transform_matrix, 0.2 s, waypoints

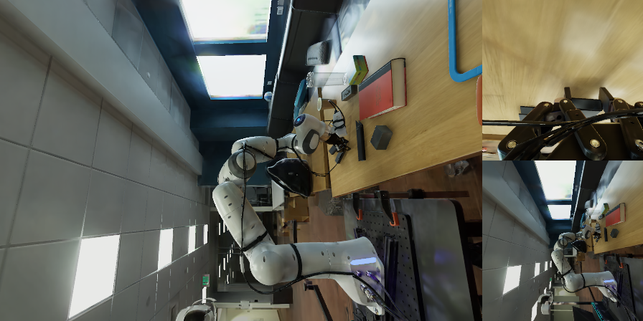R 481 373 16, -22 53 -82, -93 -37 0, 42. Camera 193 -828 516, 18 98 4, 0 4 -100
matrix: 0.304 -0.928 -0.217 0.481 -0.759 -0.373 0.534 0.373 -0.577 0.003 -0.817 0.016; gripper: 0.042

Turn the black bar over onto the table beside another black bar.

matrix: 0.302 -0.928 -0.219 0.481 -0.756 -0.373 0.538 0.373 -0.581 0.004 -0.814 0.020; gripper: 0.003
